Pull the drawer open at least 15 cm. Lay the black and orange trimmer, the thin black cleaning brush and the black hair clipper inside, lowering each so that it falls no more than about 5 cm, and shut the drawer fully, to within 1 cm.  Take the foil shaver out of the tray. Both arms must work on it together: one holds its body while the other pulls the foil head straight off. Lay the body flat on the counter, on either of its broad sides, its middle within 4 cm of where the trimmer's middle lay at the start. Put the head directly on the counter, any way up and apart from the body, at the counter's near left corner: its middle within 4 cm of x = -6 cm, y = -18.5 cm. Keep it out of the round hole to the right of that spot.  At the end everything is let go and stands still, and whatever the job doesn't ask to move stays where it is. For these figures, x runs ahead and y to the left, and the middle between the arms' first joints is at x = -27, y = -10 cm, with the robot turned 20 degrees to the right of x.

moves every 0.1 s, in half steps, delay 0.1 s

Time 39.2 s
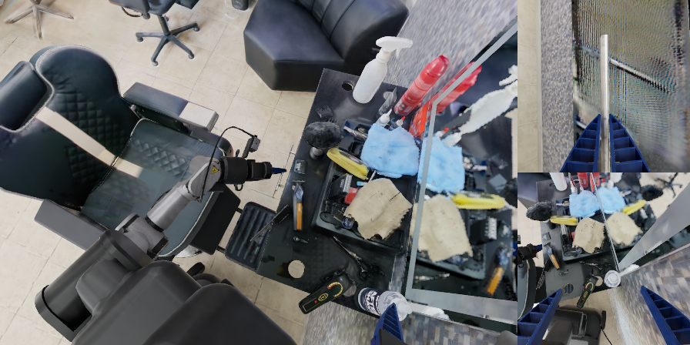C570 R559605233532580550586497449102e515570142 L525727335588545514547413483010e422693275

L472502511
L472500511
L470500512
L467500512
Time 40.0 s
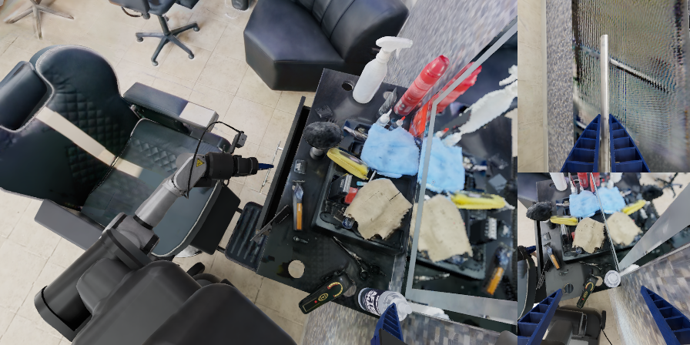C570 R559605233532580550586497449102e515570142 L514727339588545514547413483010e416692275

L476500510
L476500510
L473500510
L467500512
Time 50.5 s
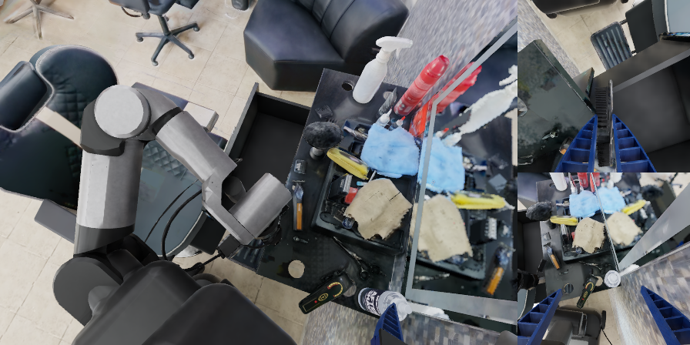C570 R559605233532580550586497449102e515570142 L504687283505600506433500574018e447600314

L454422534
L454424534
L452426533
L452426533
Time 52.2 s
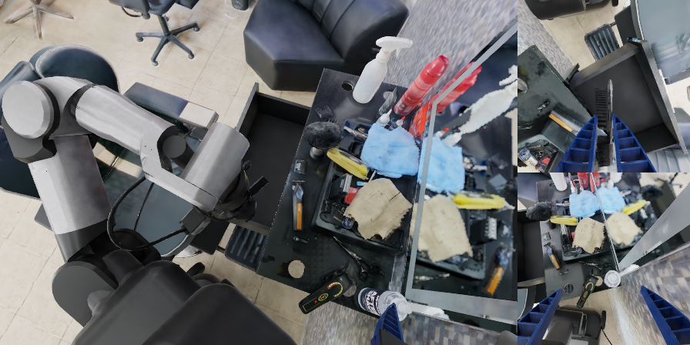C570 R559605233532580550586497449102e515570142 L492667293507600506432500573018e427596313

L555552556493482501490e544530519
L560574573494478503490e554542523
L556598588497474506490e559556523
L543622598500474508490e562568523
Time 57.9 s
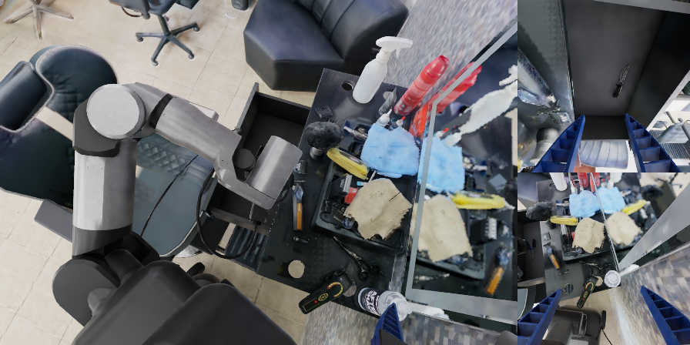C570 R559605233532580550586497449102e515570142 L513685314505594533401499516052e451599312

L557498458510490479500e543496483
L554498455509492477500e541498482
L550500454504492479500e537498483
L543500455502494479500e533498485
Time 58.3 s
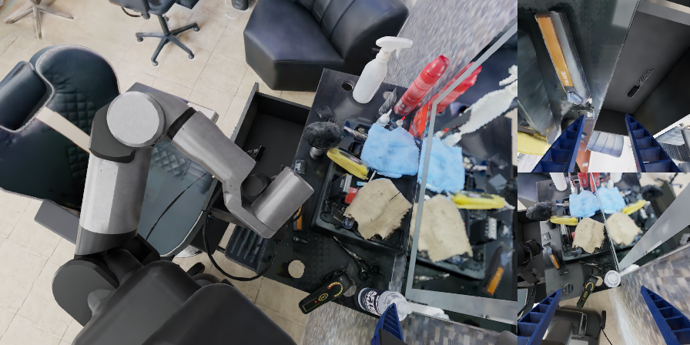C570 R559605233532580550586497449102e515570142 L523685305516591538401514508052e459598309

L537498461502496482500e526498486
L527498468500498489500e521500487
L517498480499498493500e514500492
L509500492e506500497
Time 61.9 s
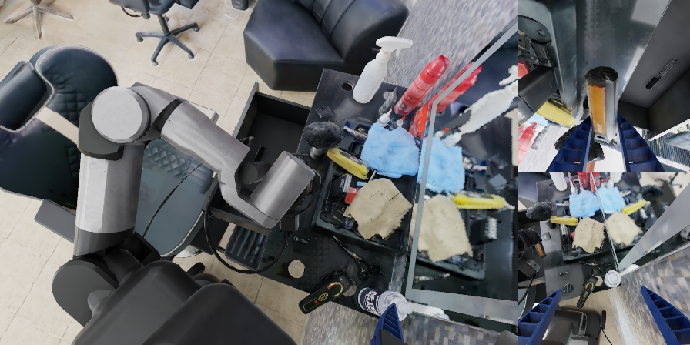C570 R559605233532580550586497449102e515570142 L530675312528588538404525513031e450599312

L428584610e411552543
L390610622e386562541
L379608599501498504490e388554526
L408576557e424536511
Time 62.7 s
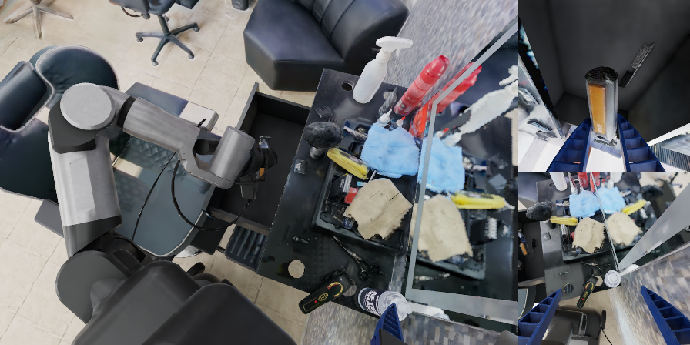C570 R559605233532580550586497449102e515570142 L507698336527588538404524512031e429610319

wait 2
L503500506e503500500
L510508516499498501490e511506503
L520520528497496500490e523516506
L527534538497494500490e530526507
L528544551497492500490e537534509
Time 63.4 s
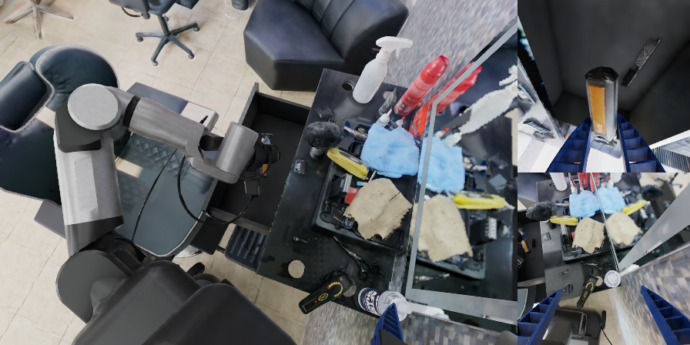C570 R559605233532580550586497449102e515570142 L510701342526589538403524510031e432613320

L532552558497490500490e542540509
L529560564497488500490e545546506
L528566562497488500490e547552505
L521570564499488501490e545556500
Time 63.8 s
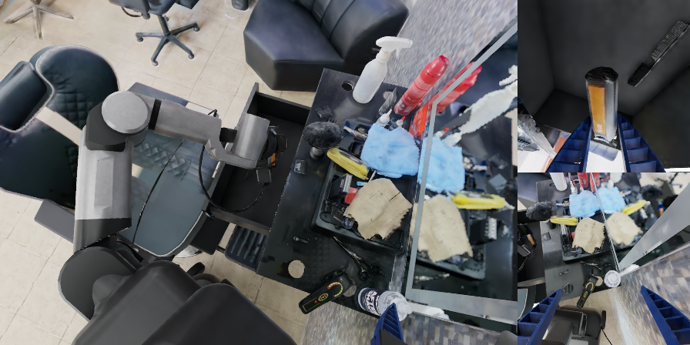C570 R559605233532580550586497449102e515570142 L516712355524589539403525502031e441621321

L515574558500488500490e542558498
L508572554500490500490e537558495
L501568550501490501490e533556493
L497562542500490500490e530550490
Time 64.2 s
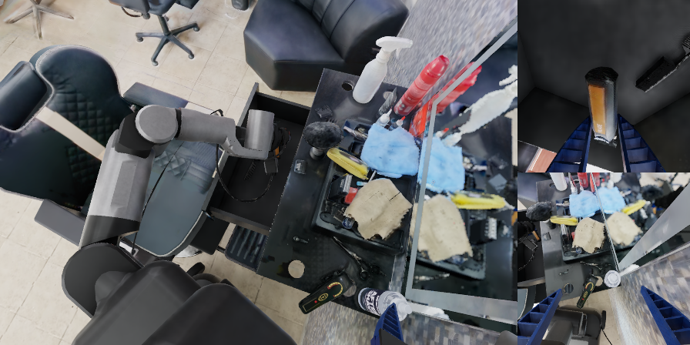C570 R559605233532580550586497449102e515570142 L518725367520589542403525495031e448632320

L495554530500494500490e524542490
L493540521500494503490e517532492
L494526511e511522494
L500510503e503510497
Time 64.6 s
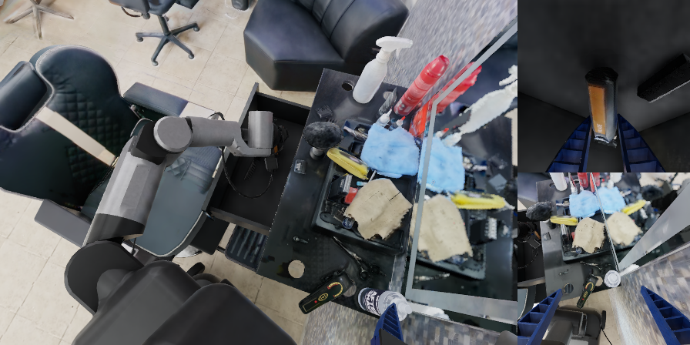C570 R559605233532580550586497449102e515570142 L517733372518589543403524492031e452638319

hold
hold
hold
hold
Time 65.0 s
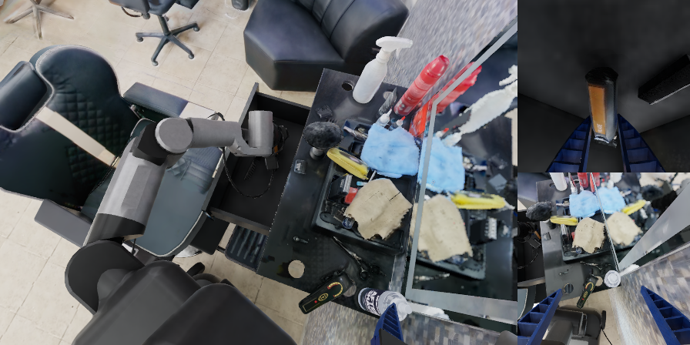C570 R559605233532580550586497449102e515570142 L518734372518589542403524492031e453640318

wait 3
L500512500
L500524500
L500528497
L499520499
L499512499
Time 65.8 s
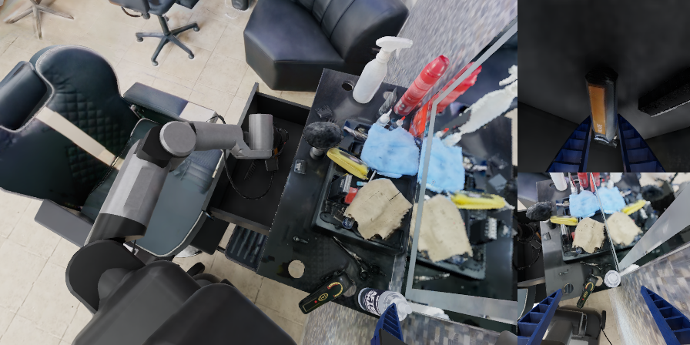C570 R559605233532580550586497449102e515570142 L518738372518589542403524492031e454642318

L499506501501500499518
L500504500500500500518
L497502497500500500516
hold
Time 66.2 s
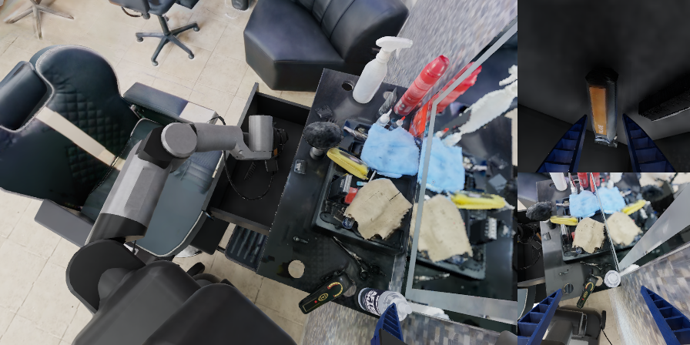C570 R559605233532580550586497449102e515570142 L518739372519589543403524492047e454643317

hold
hold
hold
L497458497500500500521
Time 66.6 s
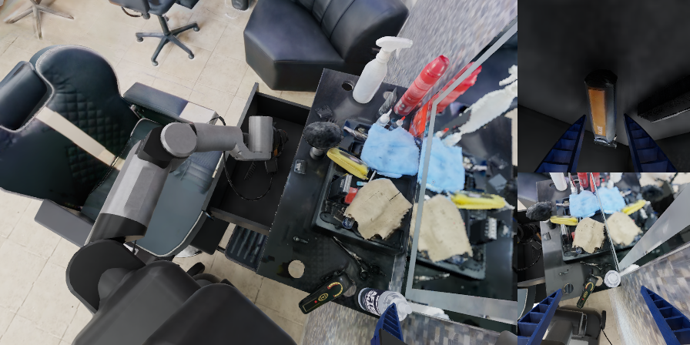C570 R559605233532580550586497449102e515570142 L518739372519588543403524492047e452640318

L496414493500500500521
L500388489500500497512
L500390477
L496394470
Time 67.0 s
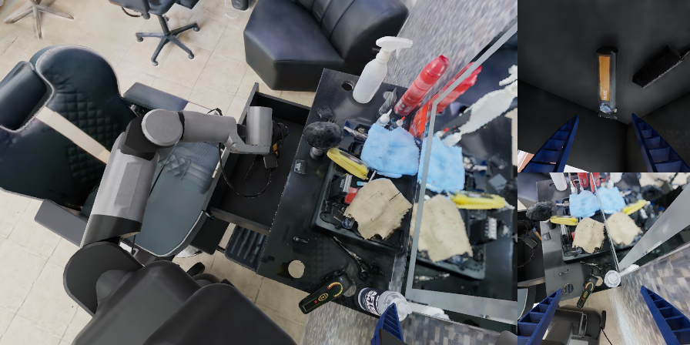C570 R559605233532580550586497449102e515570142 L516721369518589542403524491068e447630320

L496394465
L496398456
L496400450
L498406443
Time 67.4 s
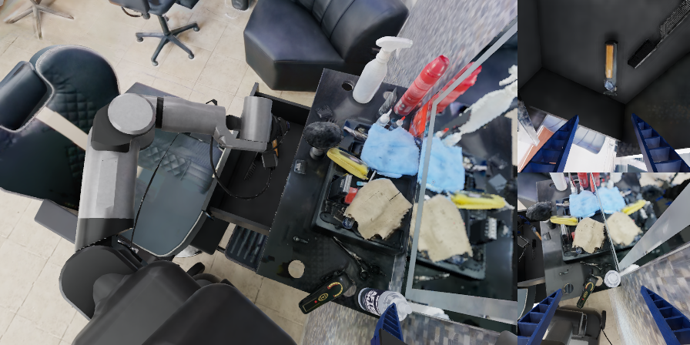C570 R559605233532580550586497449102e515570142 L514701360518589542403524491068e440618321

L499408439
L499412434
L501414432
L501414429
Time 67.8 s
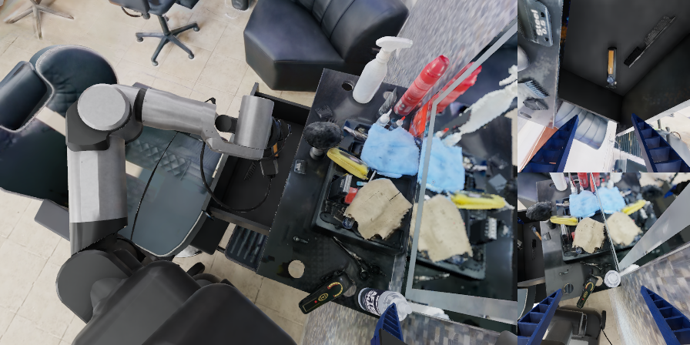C570 R559605233532580550586497449102e515570142 L513683347518589542403524491068e436609319

L501414429
L502448459e500460486
L503480489e502476490
L497498503
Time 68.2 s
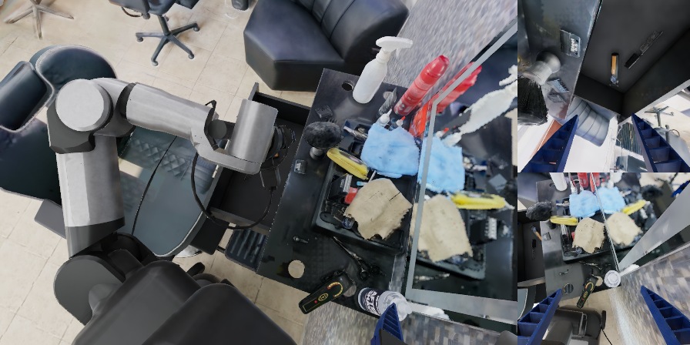C570 R559605233532580550586497449102e515570142 L513673338519589542403524492068e435602317

hold
hold
hold
L510502487499504501500e510500499
L537510452494520506500e533500499
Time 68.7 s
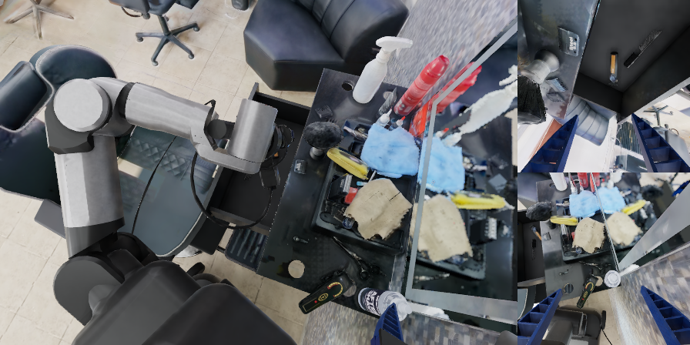C570 R559605233532580550586497449102e515570142 L513673337519589542403524492068e438601316

L572518404489542508500e562500495
L599522358483560511500e588502487
L605526319479572515500e606506477
L600528285474578514500e618510466
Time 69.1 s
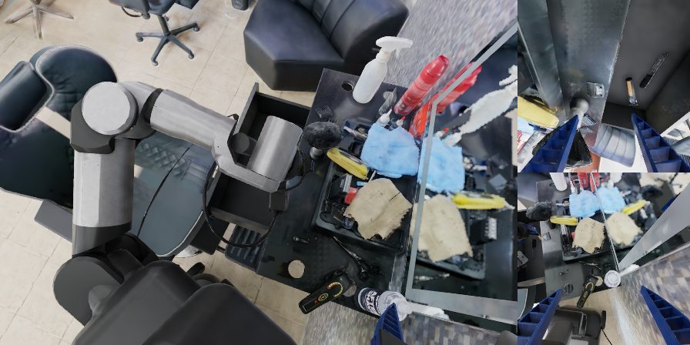C570 R559605233532580550586497449102e515570142 L530678310523595522406516529068e452602313

L581526263473582512500e615514454
L557522259473580510500e609518446
L533518271474574508500e597518441
L513512302476564507500e580518444
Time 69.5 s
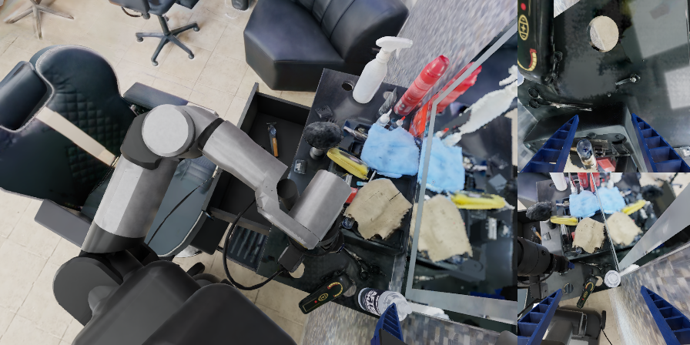C570 R559605233532580550586497449102e515570142 L543683262519598490434520573068e473605304

L500508346480548505500e558516454
L497502408489526503500e534510469
L499500465496510501500e513504487
L501498493
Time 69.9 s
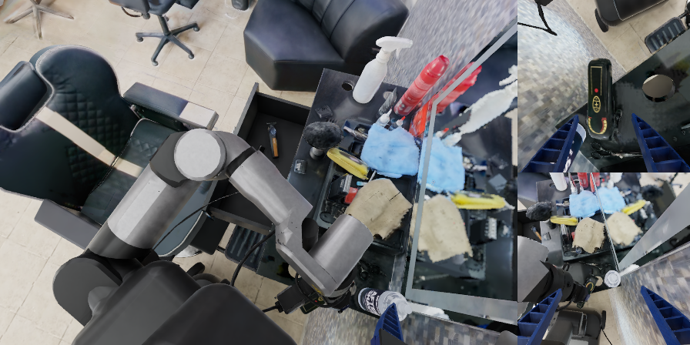C570 R559605233532580550586497449102e515570142 L542684241513597478452526584068e482607297

hold
hold
hold
L503512494499502499500
L506522492497502497500
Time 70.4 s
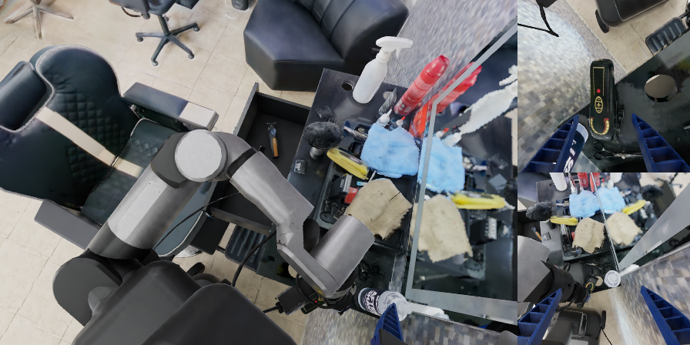C570 R559605233532580550586497449102e515570142 L543684241513596477452527584068e483608297

L503530492496502499500
L503532492494502497500
L504532493494502497500
L504530493
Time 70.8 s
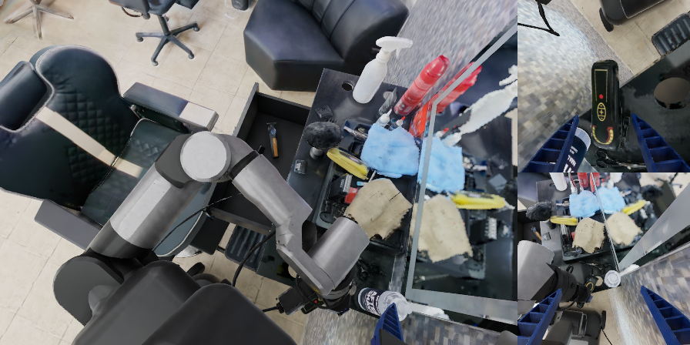C570 R559605233532580550586497449102e515570142 L544690239515595474454530584068e483612298

L506530492496502499500
L503520494e501522507
L499514499
L501510496
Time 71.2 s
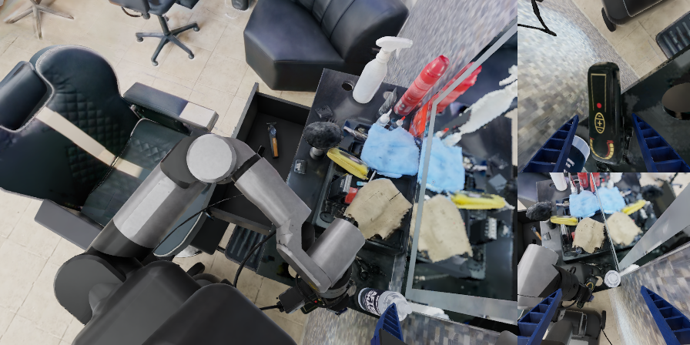C570 R559605233532580550586497449102e515570142 L545694238516595472455532583068e484615298

L500508497500500500460
L500504500500498500460
L500502500500500500460
L500502500500500500460
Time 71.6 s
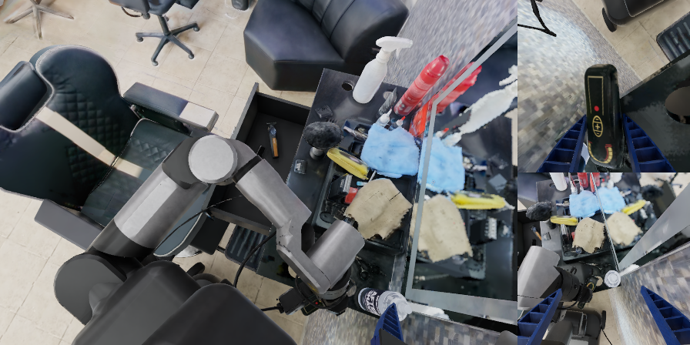C570 R559605233532580550586497449102e515570142 L545695237516595472455532583044e484616298

L500502500500500500460
L500502500500500500460
L490470507
L479438513
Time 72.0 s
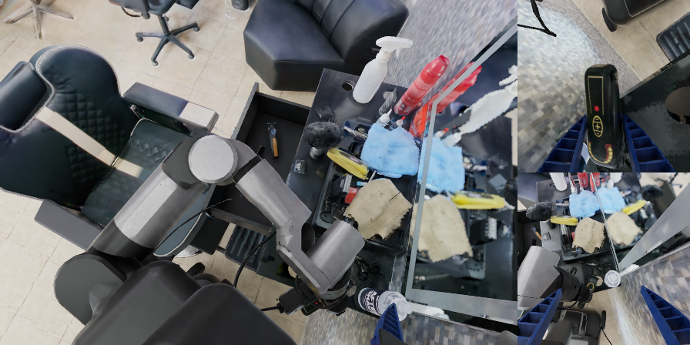C570 R559605233532580550586497449102e515570142 L544694238515595472455531584044e483614299

L470420515
L463424514
L456430515
L453430515
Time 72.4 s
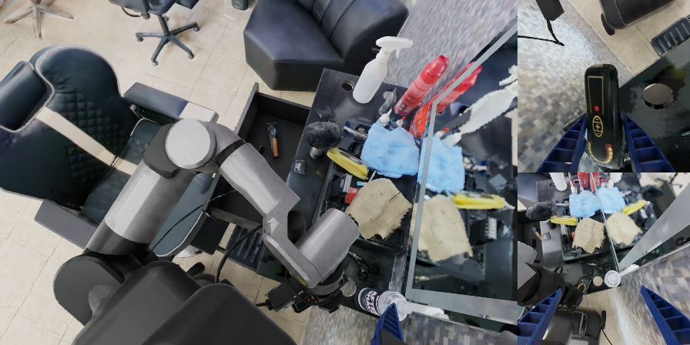C570 R559605233532580550586497449102e515570142 L536679241515595472455532583044e476608303

L472458508
L493484501
hold
L503496500
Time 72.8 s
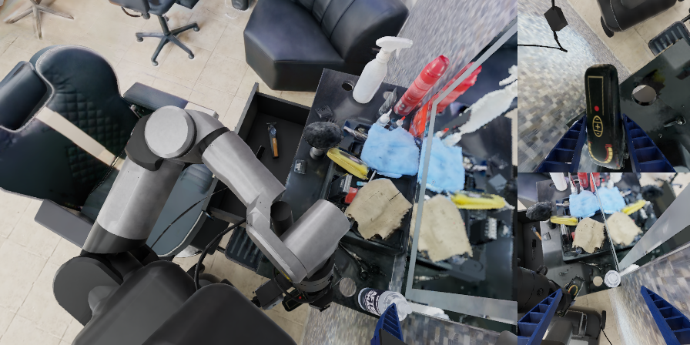C570 R559605233532580550586497449102e515570142 L532674242515595472455532584044e472604305

L503496500
L503496500
L503496500
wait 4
L504498518499496499490e490504510
L512498569497488497490e464512529
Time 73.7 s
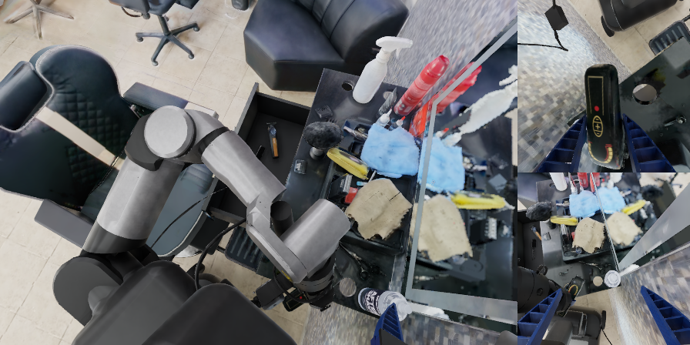C570 R559605233532580550586497449102e515570142 L533673243516595472455533583044e469605307

L516504639494478497490e430522552
L501516701494468497490e398532561
L468530742496462499490e372538561
L426546755497458503490e360536548
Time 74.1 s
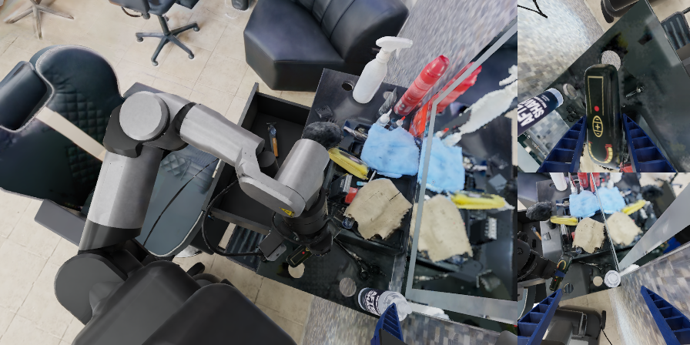C570 R559605233532580550586497449102e515570142 L533675280525593473442537573044e452609315

L386556744500458506490e360530528
L364556707500464508490e371524512
L371546652500472508490e400516500
L412530587501482507490e438508497
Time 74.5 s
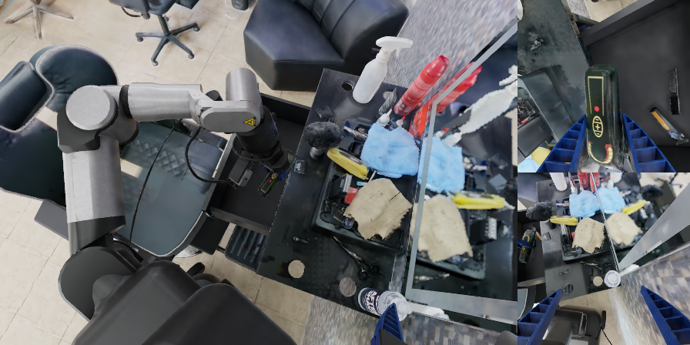C570 R559605233532580550586497449102e515570142 L509684323528594480425534557044e429614320

L462516532500492503490e476502498
L493506504
L499502499
hold
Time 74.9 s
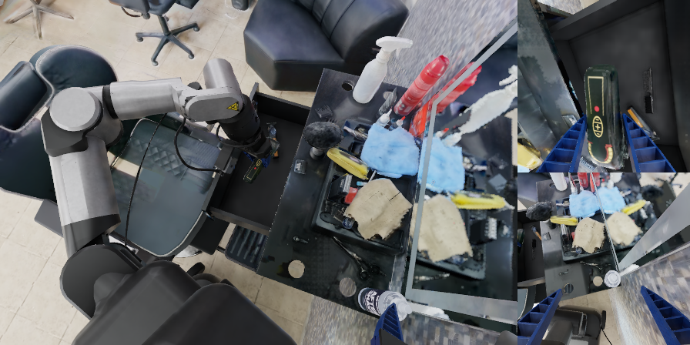C570 R559605233532580550586497449102e515570142 L505686327527594481423533554044e424615320

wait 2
L504528501e508512503
L517598506500498503490e525542512
L521678499e542580515
L511722480e544604510
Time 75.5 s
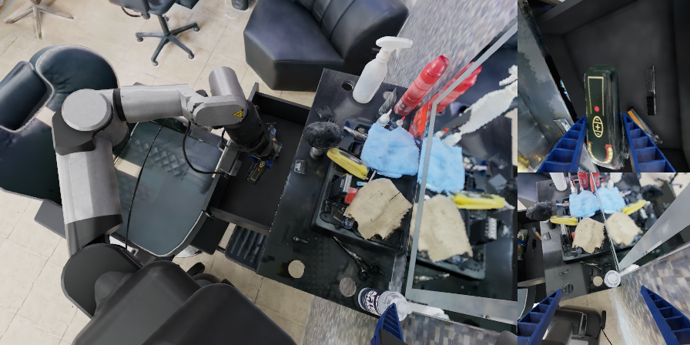C570 R559605233532580550586497449102e515570142 L509703329528595483422533554044e427622321

L499710462e534602503
L492644460497502503490e520574497
L493562476e506534497
L499514496
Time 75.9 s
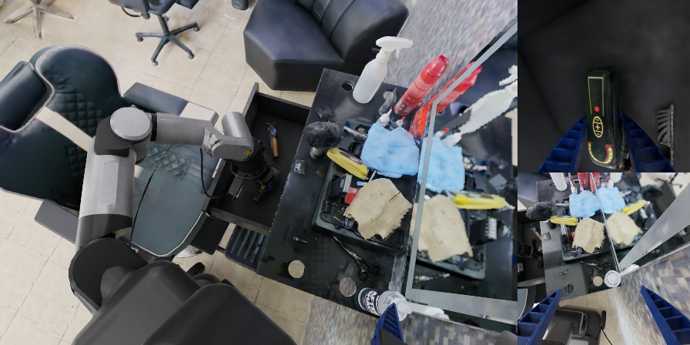C570 R559605233532580550586497449102e515570142 L508733323526595481422532554044e433636321

hold
hold
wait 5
L501512499
L501524499
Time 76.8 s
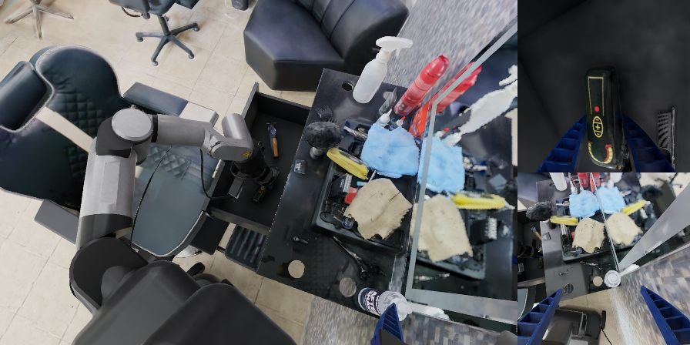C570 R559605233532580550586497449102e515570142 L509734323527595482422532554044e433638321

L500526497
L496518499
L497512500
L497508500500500500518
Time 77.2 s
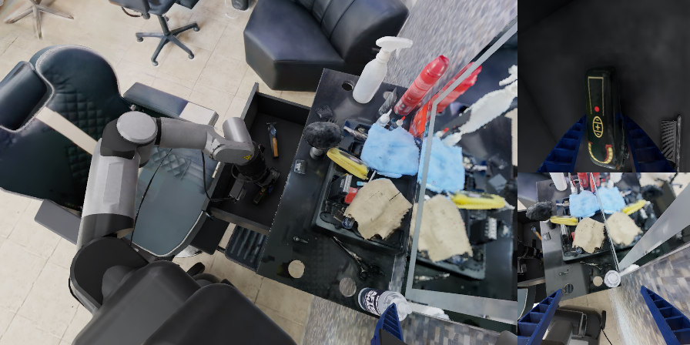C570 R559605233532580550586497449102e515570142 L509737323527595482422532554044e434639321

L499504499500500500518
L497502500500500500516
hold
hold
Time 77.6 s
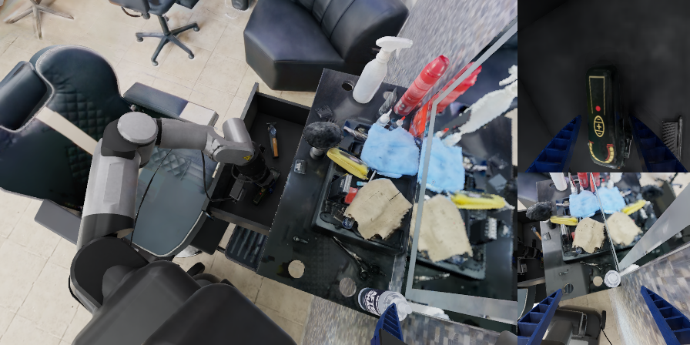C570 R559605233532580550586497449102e515570142 L509738323527595482423533554061e434639321

hold
hold
L496454499499500501460
L494410497500500500460
L500382503503500497460
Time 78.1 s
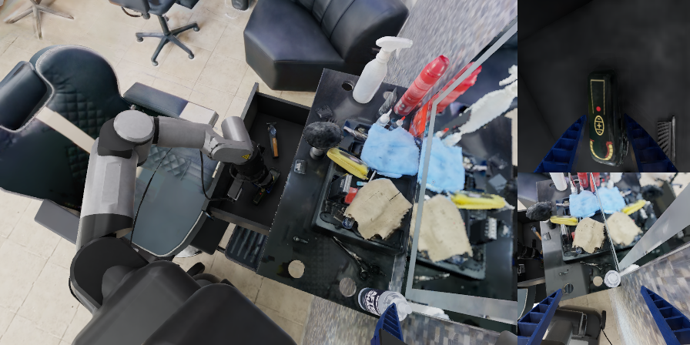C570 R559605233532580550586497449102e515570142 L508730322526595481422532554029e431635321

L493384496501500499472
L486386494499498499485
L480388497
L467392504494492500500
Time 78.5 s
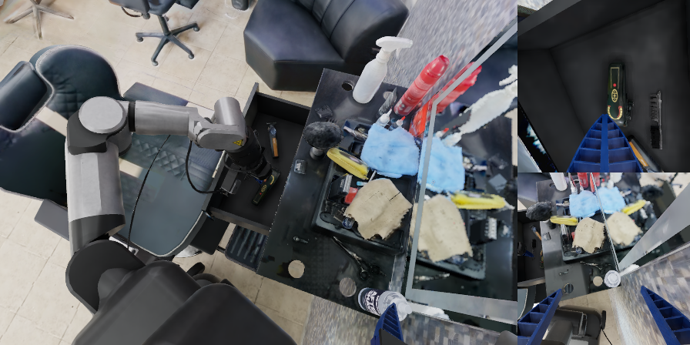C570 R559605233532580550586497449102e515570142 L504707321526594480422533553000e423623321

L456396507492486500500
L443404514489480500500
L439410518484478501500
L463446514492486500500
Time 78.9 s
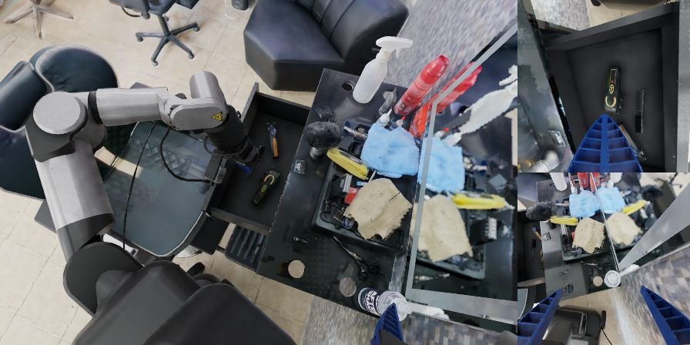C570 R559605233532580550586497449102e515570142 L492688323528593475415536539000e414615318

L493480507
hold
hold
hold
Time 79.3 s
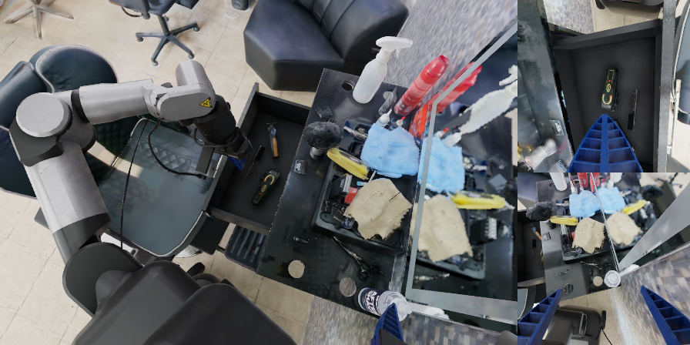C570 R559605233532580550586497449102e515570142 L491685323529592475415537538000e411614316

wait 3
L496504501494494503500e501502501
L486514503483480506500e499508501
L472528505466462511500e496514501
L456540509452446514500e493520501
L449546519446432516500e489524500
